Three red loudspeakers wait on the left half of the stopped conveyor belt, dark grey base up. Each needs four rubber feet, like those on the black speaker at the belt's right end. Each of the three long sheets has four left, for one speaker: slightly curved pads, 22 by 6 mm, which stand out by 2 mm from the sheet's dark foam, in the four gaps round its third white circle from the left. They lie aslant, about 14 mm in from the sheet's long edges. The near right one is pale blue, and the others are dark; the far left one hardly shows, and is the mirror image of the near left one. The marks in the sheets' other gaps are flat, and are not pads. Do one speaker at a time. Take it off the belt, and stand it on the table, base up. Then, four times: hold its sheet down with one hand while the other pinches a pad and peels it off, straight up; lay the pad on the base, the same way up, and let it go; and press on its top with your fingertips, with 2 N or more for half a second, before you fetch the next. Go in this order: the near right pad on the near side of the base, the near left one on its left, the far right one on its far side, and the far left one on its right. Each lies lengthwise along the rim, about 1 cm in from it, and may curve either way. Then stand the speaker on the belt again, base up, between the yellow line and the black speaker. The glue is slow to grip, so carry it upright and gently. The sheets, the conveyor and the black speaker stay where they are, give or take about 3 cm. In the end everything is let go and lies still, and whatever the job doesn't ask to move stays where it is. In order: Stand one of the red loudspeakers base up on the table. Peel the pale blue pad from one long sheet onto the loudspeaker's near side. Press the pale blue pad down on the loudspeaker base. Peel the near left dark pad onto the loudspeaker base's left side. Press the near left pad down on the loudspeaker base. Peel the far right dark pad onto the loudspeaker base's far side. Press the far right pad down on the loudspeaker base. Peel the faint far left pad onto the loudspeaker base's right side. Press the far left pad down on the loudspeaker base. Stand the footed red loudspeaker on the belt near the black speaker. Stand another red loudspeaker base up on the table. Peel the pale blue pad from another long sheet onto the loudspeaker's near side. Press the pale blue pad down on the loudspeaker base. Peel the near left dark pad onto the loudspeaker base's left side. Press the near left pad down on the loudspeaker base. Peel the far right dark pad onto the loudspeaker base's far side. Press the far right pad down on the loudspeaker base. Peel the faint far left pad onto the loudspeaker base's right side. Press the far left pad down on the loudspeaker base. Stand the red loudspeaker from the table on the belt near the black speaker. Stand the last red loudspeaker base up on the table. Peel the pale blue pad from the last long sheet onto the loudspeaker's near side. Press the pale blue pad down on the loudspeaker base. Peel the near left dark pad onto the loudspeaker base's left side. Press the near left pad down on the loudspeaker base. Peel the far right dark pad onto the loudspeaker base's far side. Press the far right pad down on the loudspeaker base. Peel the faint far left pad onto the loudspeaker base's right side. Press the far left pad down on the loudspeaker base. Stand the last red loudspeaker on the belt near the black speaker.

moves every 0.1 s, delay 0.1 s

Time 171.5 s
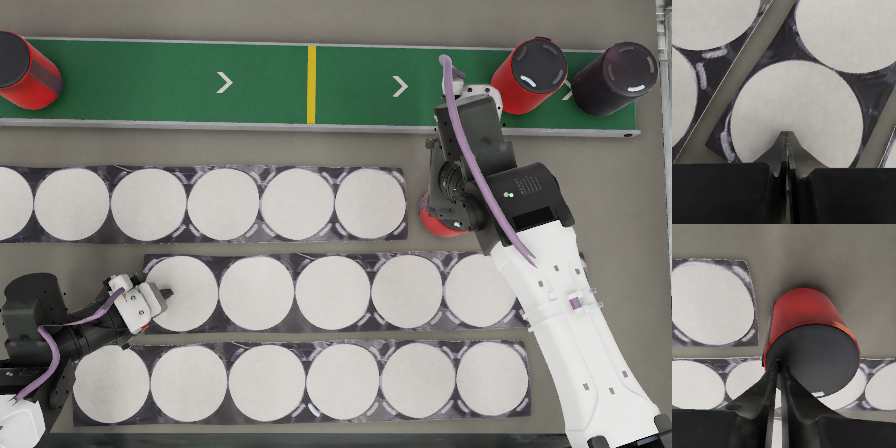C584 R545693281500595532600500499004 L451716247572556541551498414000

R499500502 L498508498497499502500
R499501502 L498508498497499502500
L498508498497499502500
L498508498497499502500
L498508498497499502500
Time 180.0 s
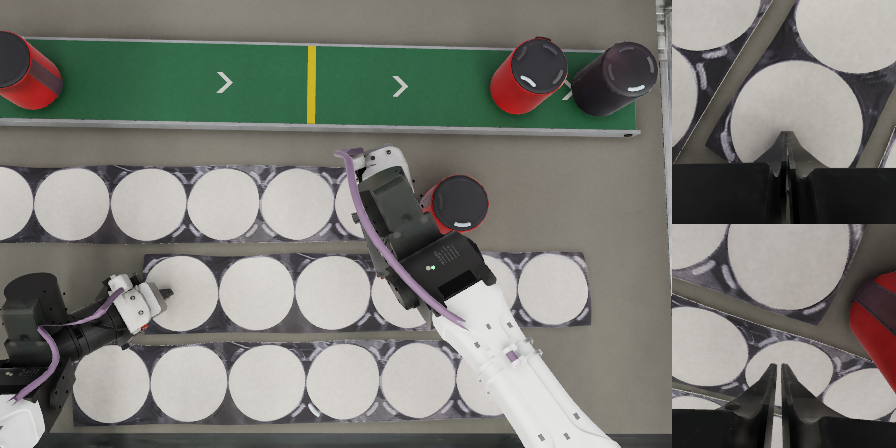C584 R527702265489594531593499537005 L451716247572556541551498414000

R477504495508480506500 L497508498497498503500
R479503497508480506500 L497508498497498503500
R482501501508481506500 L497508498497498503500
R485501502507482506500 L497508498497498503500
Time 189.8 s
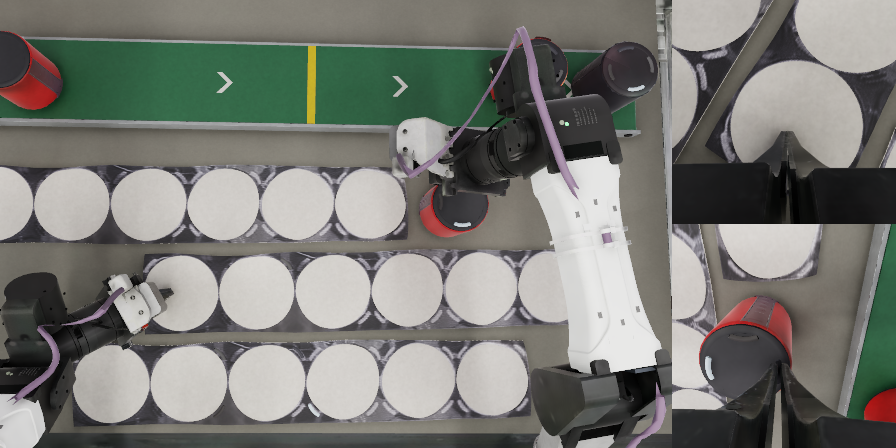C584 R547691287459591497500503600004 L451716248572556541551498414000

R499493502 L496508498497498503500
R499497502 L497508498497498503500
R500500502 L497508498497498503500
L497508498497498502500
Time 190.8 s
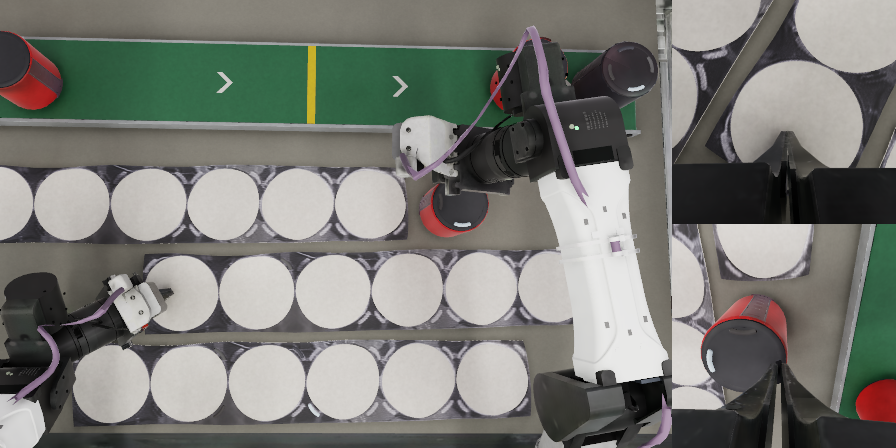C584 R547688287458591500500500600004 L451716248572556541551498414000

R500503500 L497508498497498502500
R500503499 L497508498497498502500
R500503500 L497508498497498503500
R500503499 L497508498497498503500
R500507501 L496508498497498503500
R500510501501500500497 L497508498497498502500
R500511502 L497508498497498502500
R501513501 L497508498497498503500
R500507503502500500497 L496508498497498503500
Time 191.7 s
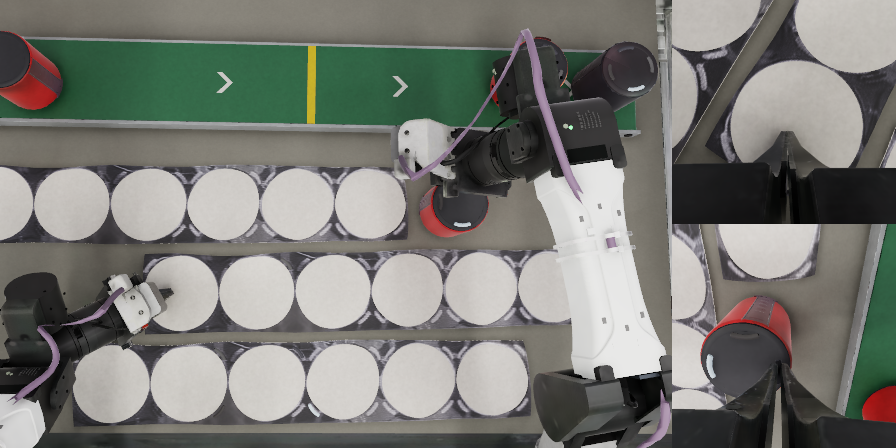C584 R547691286458591498500502600004 L451716248572556541551498414000

R500503503 L496508498497498503500
R500501502 L497508498497498502500
R500502501 L497508498497498502500
R500502500 L497508498497498503500
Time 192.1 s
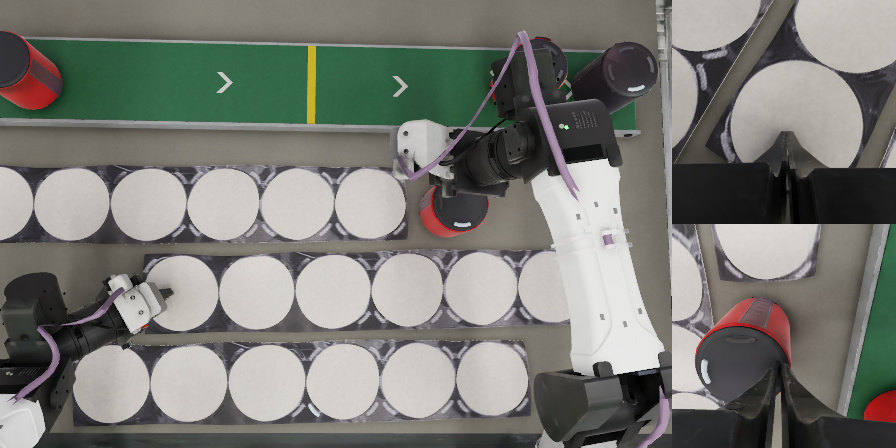C584 R547693287458591498500502600004 L451716248572556541551498414000

R501502499 L497508498497498503500
R501502499 L496508498497498503500
R500502499 L497508498497498502500
R501502499 L497508498497498502500
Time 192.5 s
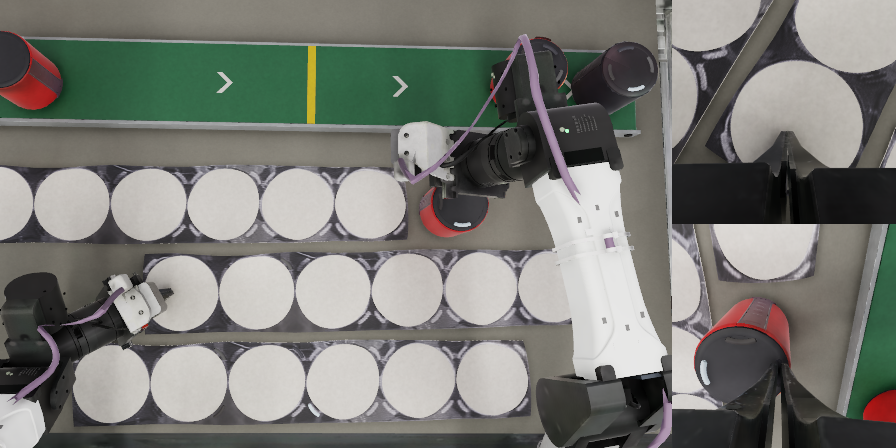C584 R547693287458591499500501600004 L451716248572556541551498414000

R501502499 L497508498497498502500
R500502499 L496508498497498503500
R501502500 L496508498497498503500
R500502499 L496508498497498503500
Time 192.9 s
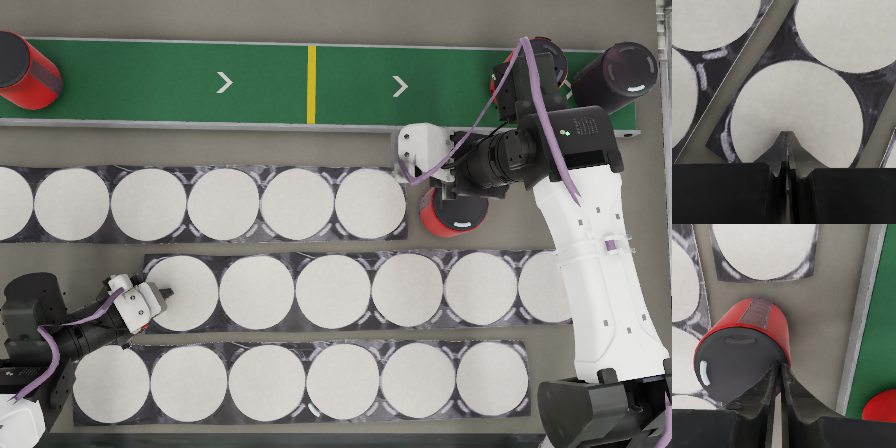C584 R547693287458591500500500600004 L451716248572556541551498414000

R500502499 L496508498497498503500
R501502500 L497508498497498503500
R501502499 L497508498497498503500
R501502499 L497508498497498502500
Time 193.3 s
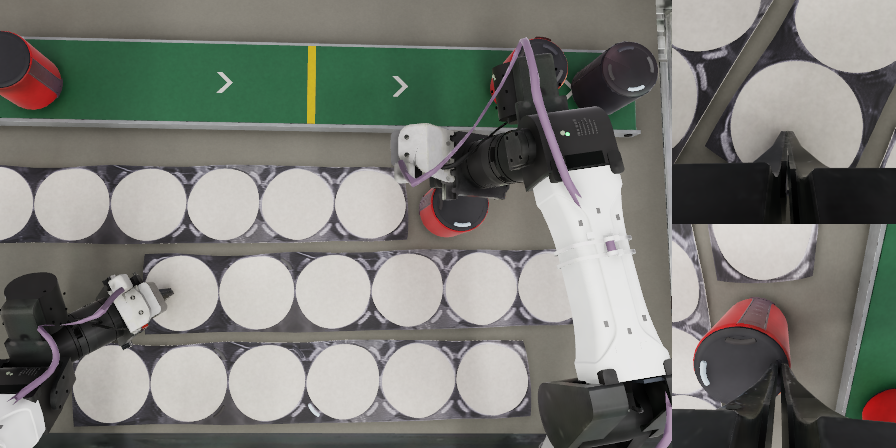C584 R547693287458591500500499600004 L451716248572556541551498414000

L497507498497498502500
R500502500 L497508498497498502500
L497508498497498503500
L496508498497498503500
L496508498497498503500
L497508498497498502500
L497508498497498502500
L497508498497498503500
L496508498497498503500
L496508498497498503500
L497508498497498502500
L497508498497498503500
L497508498497498503500
L497508498497498503500
R501501500499500499514 L497508498497498502500
R501501500499500499511 L497508498497498502500
R501501500499500499510 L497508498497498502500
L497508498497498503500
L496508498497498503500
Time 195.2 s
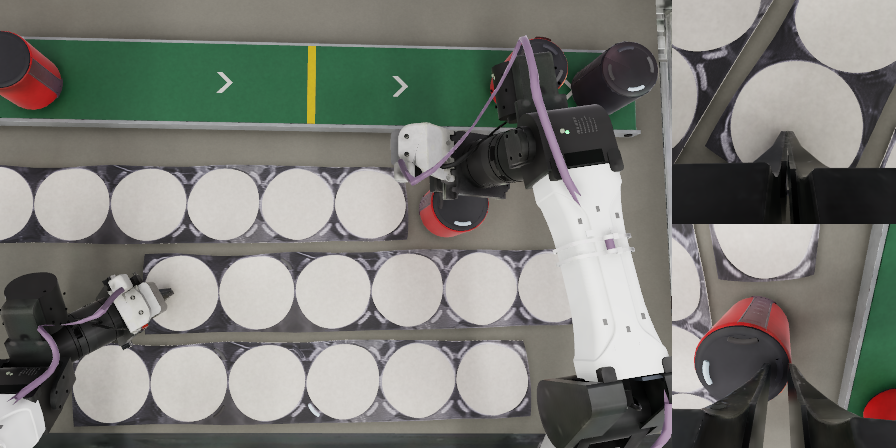C584 R547693287458591500500500600015 L451716248572556541551498414000

L496508498497498503500
R500494500502500500500 L497508498497498502500
R501487501504500501500 L497508498497498502500
R501486502504500501500 L497508498497498503500
R501486502505500501500 L496508498497498503500
R500487505504500501500 L496508498497498503500
R499488507504500501500 L497508498497498502500
R499488508504500501500 L497508498497498503500
R499490506503500501500 L497508498497498503500
R499492503 L496508498497498503500
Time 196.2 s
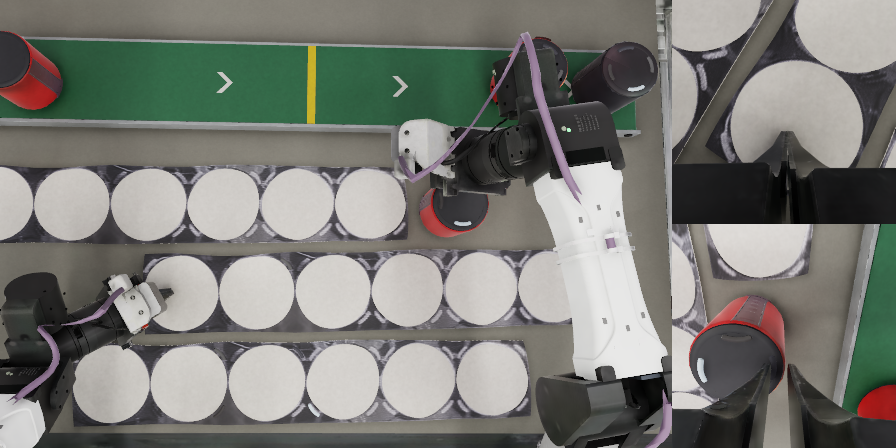C584 R547692288459591501500499600015 L451716248572556541551498414000

R499491501 L497508498497498502500
R499491501 L497508498497499502500
R499491501 L497508498497498502500
R499491501 L497508498497498503500
R499491501 L497508498497498503500
R499491501 L496508498497498503500
R499492501 L497508498497498503500
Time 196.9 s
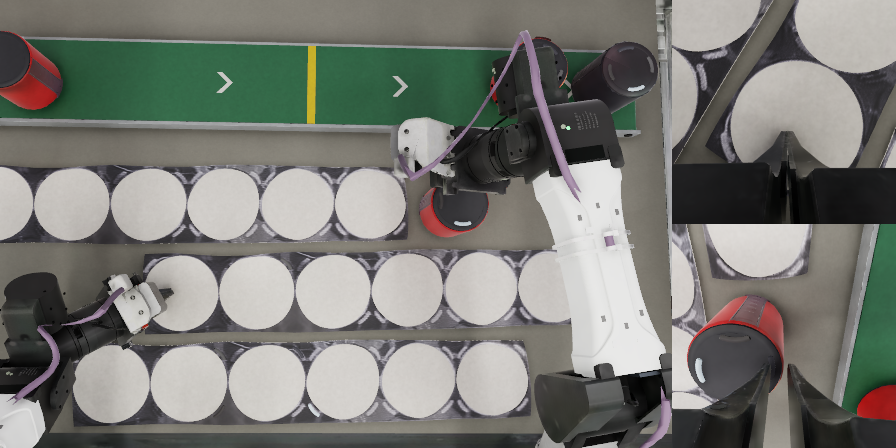C584 R547692288459591501500499600015 L451716248572556541551498414000

R499492501 L497508498497498502500
R499493501 L497508498497498502500
R499493501 L497507498497498502500
R499494500 L497508498497498503500
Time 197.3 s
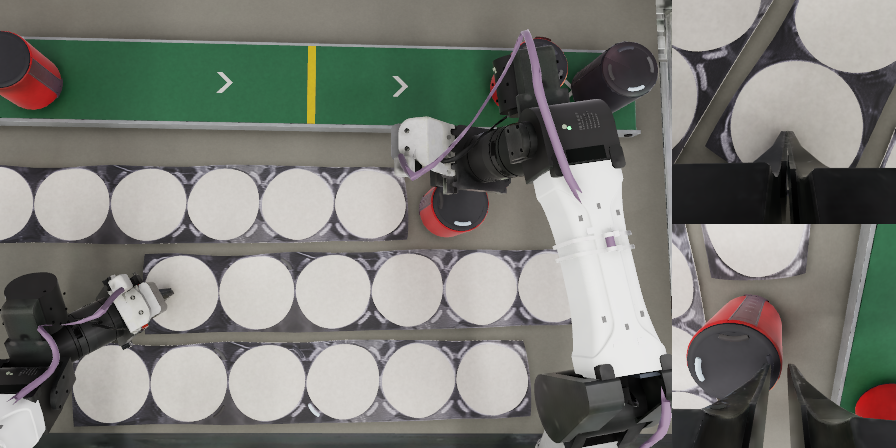C584 R547692289459591501500499600015 L451716248572556541551498414000

R499495500 L496508498497498503500
R499496500 L496508498497498503500
L497508498497498503500
L497508498497498503500
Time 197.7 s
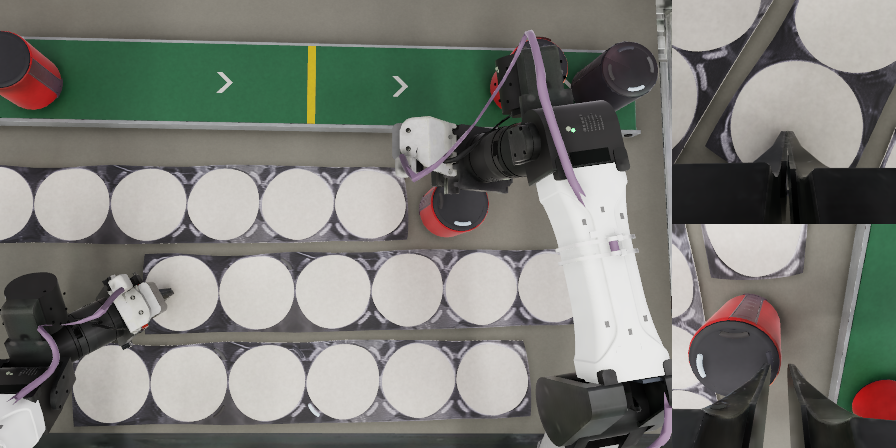C584 R547690289459591502500497600015 L451716248572556541551498414000

L497508498497498502500
L497508497497499502500
R500505500499500500493 L497508498497498502500
R500508500498500500493 L497508498497498503500
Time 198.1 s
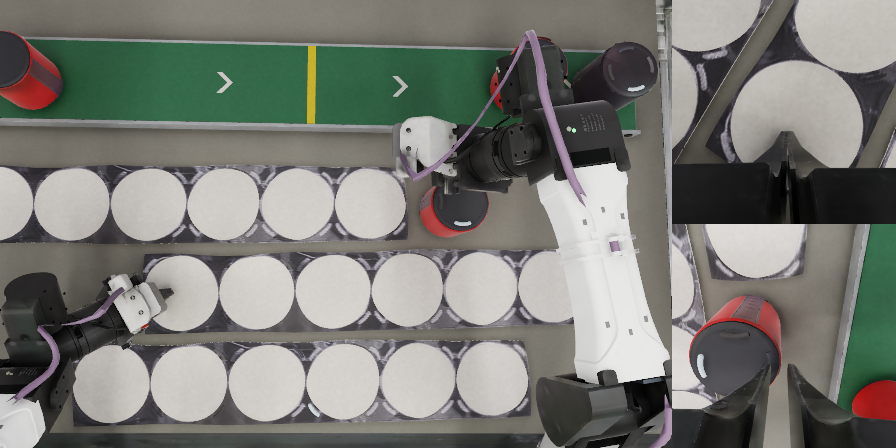C584 R547690289458591502500497600014 L451716248572556541551498414000

R500510500 L497508498497498503500
R500513500497500499500 L496508498497498503500
R500516500496500499500 L497508498497498503500
R500518500496500499500 L497508498497498502500
R500518500496500499500 L497508498497498502500
R500518500496500499500 L497508498497498502500
R500518499496500499500 L497508498497498503500
R500518499496500499500 L496508498497498503500
R500517499496500499500 L496508498497498503500
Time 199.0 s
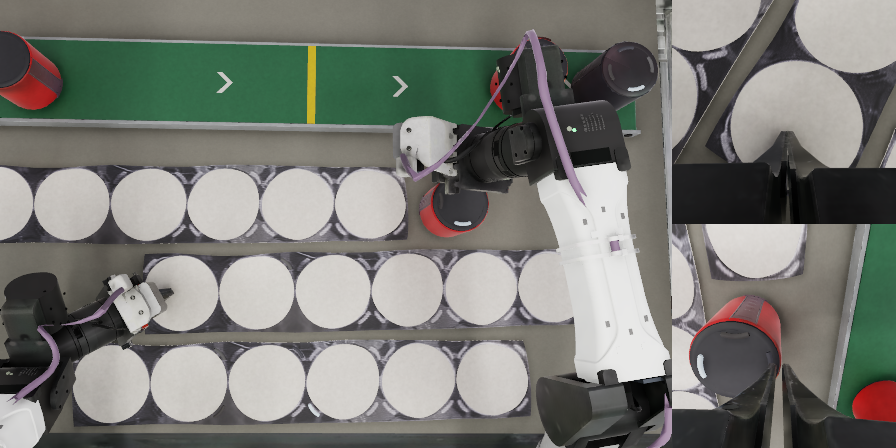C584 R547690289458591502500498600007 L451716248572556541551498414000

R500515499496500499500 L497508498497498503500
R500510499 L497508498497498503500
R500507500 L497508498497498502500
R500507500 L497508498497498502500
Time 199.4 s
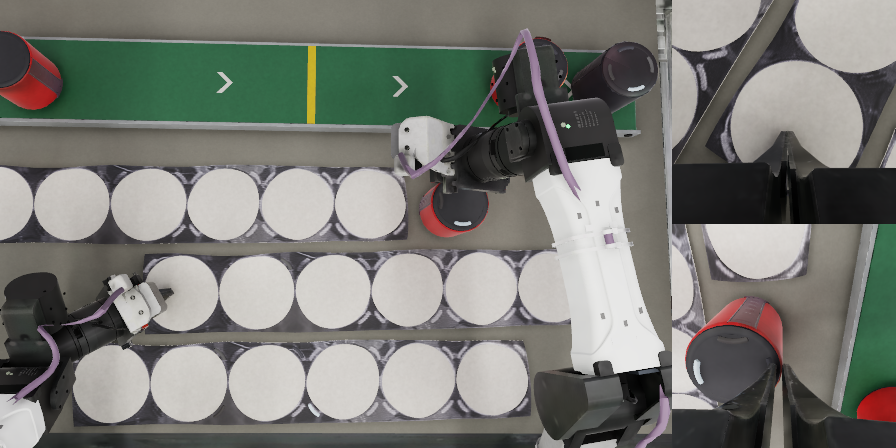C584 R547693289458591500500500600007 L451716248572556541551498414000

R500507500 L497508498497498502500
R500506500 L497508498497498503500
R500507500 L496508498497498503500
R500507500 L496508498497498503500
R500506500 L497508498497498503500
R500494500502500500500 L497508498497498503500
R500482500505500500500 L497508498497498502500
R500474500507500501500 L497508498497498502500
R501465499509500501500 L497508498497498502500
R495460496508502501500 L497508498497498503500
R488457494508505500500 L496508498497498503500
R476463488506509499500 L496508498497498503500
R465471484505513499500 L497508498497498503500
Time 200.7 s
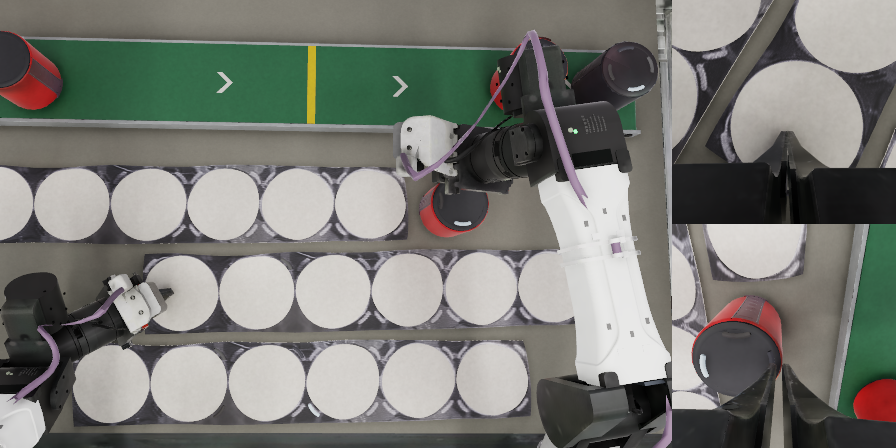C584 R546689288458591503502498600007 L451716248572556541551498414000

R465478483504512498500 L497508498497498503500
R465484486505514498500 L497508498497498502500
R467488491506517498500 L497508497497498502500
R468491490506519498500 L497508497497499502500
